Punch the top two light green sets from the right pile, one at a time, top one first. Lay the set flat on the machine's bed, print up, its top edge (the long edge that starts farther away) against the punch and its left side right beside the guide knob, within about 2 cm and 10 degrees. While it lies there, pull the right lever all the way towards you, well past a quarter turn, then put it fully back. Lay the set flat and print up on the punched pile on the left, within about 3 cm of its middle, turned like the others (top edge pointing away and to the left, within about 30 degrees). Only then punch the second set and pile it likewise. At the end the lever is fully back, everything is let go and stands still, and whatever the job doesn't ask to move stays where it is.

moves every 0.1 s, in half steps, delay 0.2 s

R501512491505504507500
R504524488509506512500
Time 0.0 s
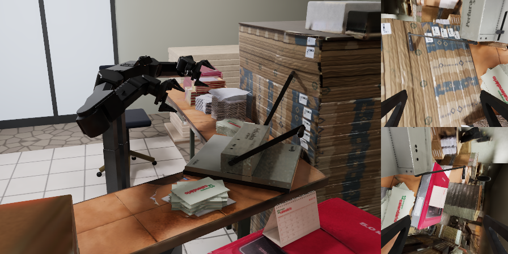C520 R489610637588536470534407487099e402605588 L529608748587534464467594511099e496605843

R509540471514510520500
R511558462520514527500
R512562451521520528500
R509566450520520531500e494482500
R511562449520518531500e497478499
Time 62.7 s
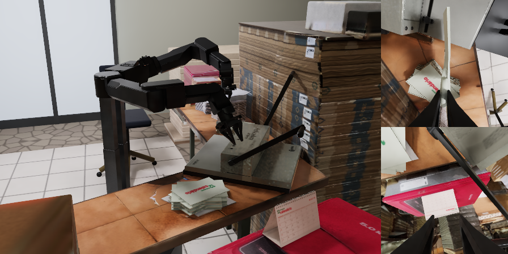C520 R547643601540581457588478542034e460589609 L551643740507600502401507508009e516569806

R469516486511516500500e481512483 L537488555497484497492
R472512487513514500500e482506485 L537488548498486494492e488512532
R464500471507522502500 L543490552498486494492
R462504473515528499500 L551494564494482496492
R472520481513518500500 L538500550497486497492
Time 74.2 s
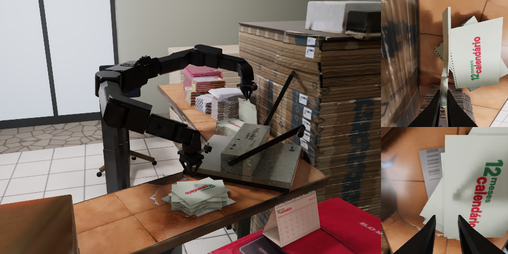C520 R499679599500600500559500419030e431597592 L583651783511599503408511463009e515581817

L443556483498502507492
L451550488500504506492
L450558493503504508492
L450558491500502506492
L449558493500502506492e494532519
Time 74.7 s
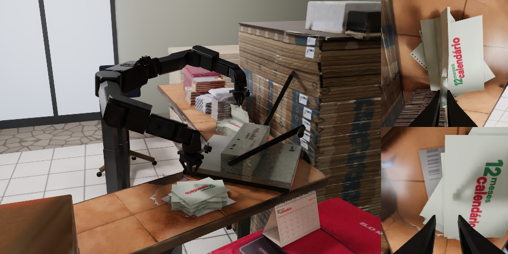C520 R499679599500600500559500419030e431597592 L572660779507600502407508464009e512584822

L444560493501502508492e494536519
L444558487498502507492
L453548488
L453548489500502504492
L455546493
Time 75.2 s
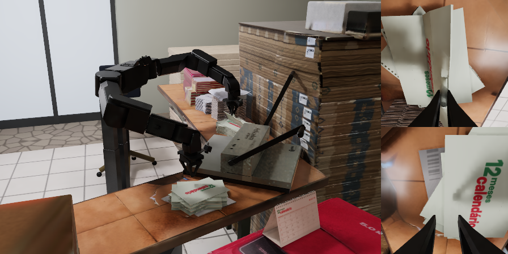C520 R499679599500600500559500419030e431597592 L561673775504600501407504464009e511590824

L460540496500502506492
R502514499 L466534500500502506492
R503526501500502500500 L477528502
R501532502 L477526502501502504492
R498530505 L482520504
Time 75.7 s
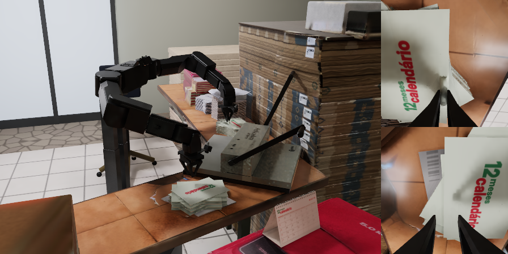C520 R500679599502600500558499419030e431597592 L555681772502600499407502464009e512593825

R499528503 L487516505
R503526501 L489512504
R501530504 L487514505e498514505
R503530508 L487514505e498514505
R505530507501500504500 L488512502
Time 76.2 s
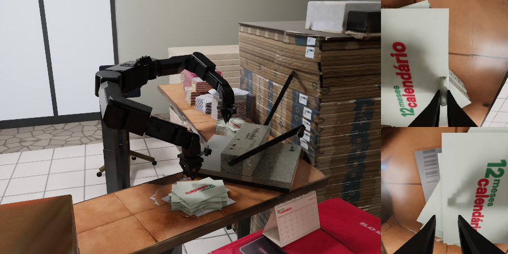C520 R499683598502600500557499418030e431599592 L553683772502600500406501465009e512594825

R505528509 L492506503
R505522507 L493506505
R503518509 L493506505
R505516509 L494504507
R503514509 L494504507
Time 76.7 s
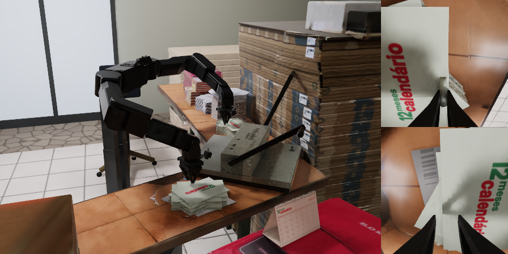C520 R500685598501600501557500418030e432600592 L552684772501600499407501465009e512595825

R503514509 L496504506
R503514509 L495504504
R503512508 L497502503
R501506502
hold
hold
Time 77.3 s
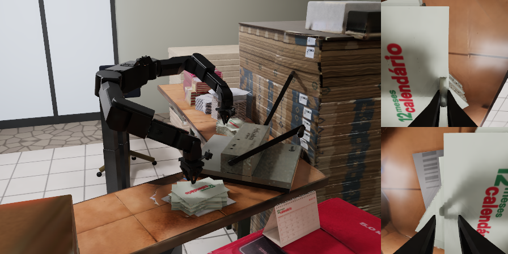C520 R500687599500600501557501418030e433601593 L552685772501600500406501465009e512595825

hold
hold
R500504500
R500506500
R500506500
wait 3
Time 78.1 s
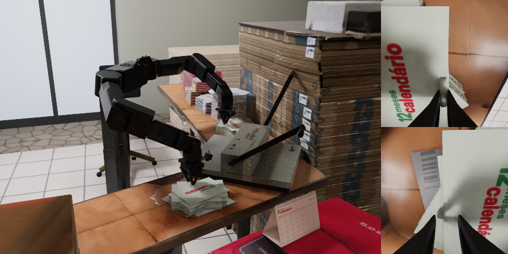C520 R500688599500600501557501418030e434601593 L552685772501600500406501465009e511595826

hold
R500498500500500500470 L500500500500500500517
R500498500500500500470 L500500500500500500517
R500498500500500500486 L500500500500500500514
R501498502500500500492
R501500502500500500492
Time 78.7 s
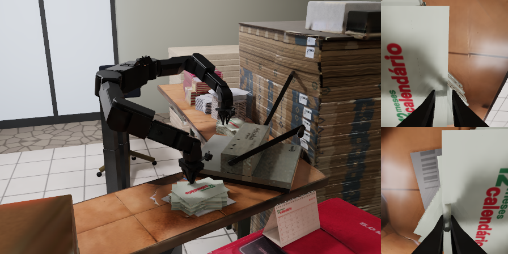C520 R500688599500600501557501418009e434601593 L552685772501600500406501465024e511595826

R501500502500500500492
hold
R503476497 L500480500
R508452493 L502458499
R518412485 L502428493
R525384474500502494492 L505400483
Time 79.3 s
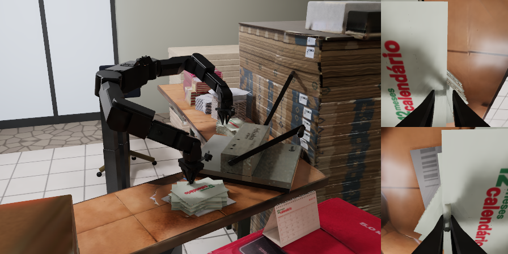C520 R499686599497600500558502418009e434599593 L550683774499600502406500465024e511594826

R523390470499502492492 L503420480495504498500
R516406468499504492492 L500450483497506497500
R508418469499506496492 L495466487498506501500
R505442473499506496492 L493474488498506501500
R514428480500506494492 L498458484497514497500
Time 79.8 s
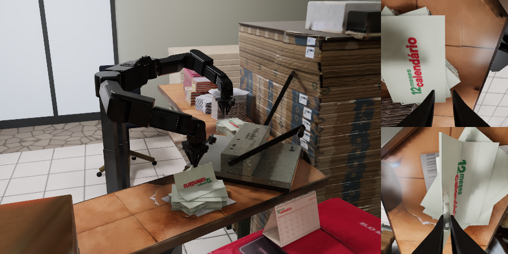C520 R503665596497600500559502420009e433590593 L550669772499600502405500468024e508589829

R516412490500504496492e500442511 L492444477497526499500
R531410508499494492492e511434517 L491430469495532498500e498458490
R531430525496482495492 L488430462495534498500e501452485
R530472557499476498492 L486444469501528497500
R526488565500478500492 L485458465500526500500
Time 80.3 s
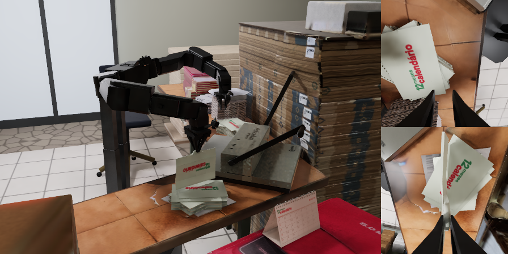C520 R508647597501600500563500422009e434581596 L547656768501600500401501488024e507584829

R525490574500476500492e538466527 L485462469499524503500
R529488579499474498492e541462532 L492464473500518500500
R526480576497472499492 L495468476499514498500e503468480
R526484578501474497492 L494472477497514499500e502466482
R517488551502484499492 L496480484500508500500
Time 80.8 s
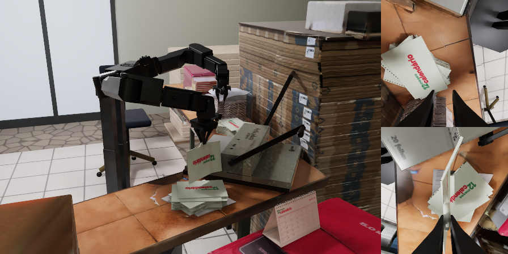C520 R514647613499600499576500436009e443576601 L544649763500600501400500506024e507579827

R522488554501482497492 L495492487
R527488561501480497492 L497496491
R533488577501476497492e545482537 L498494490
R524490555501482497492e532482529 L499494492
R520490544497484499492 L499494492
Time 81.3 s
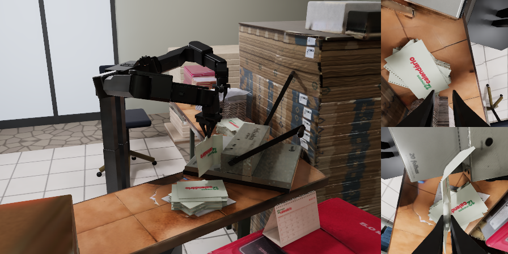C520 R520646628500600501586501449009e452574607 L544647762500600500400500509024e507576825

R526488548499484498492 L502494493
R537488565499480498492 L500496496
R529492549501486497492
R530492542
R533496543
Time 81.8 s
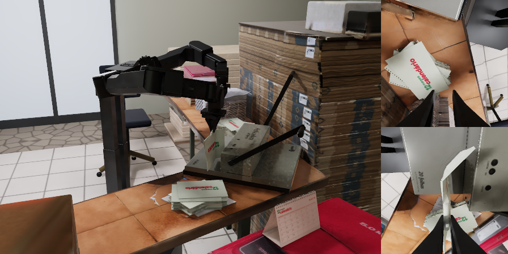C520 R526645643499600500593501464009e461573615 L544647761500600500400500510024e508576825

R540498562
R529496555
R530496547
R537498544e533496543
R546498560e542498557
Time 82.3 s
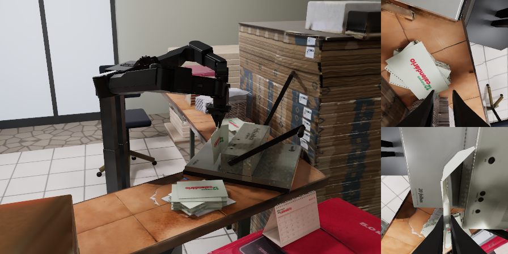C520 R533645653499600500593500464009e470572624 L544647761500600500400500510024e508575824

R529498545
R531498538
R538500539
R549502557
R533502550
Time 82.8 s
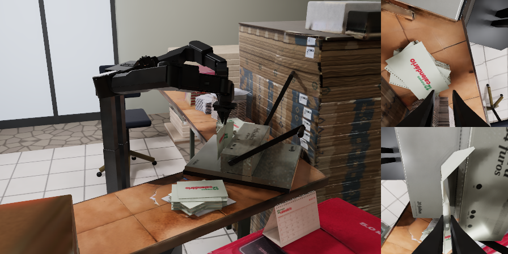C520 R541645664500600500593500463009e477573634 L544647761500600500400500510024e508575824

R532498540
R535496532
R537496537
R529498545
R522498530
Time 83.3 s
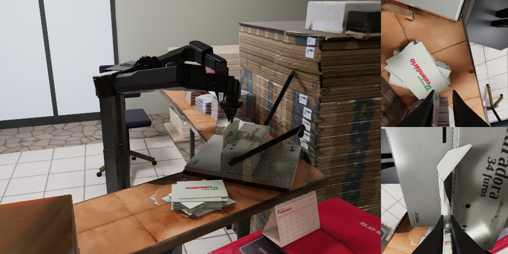C520 R549646676500600499593500464009e484576646 L544647761500600500400500510024e508575824

R521496518
R516496515e508500527
R515496518e507498525
R512496508
R514494508
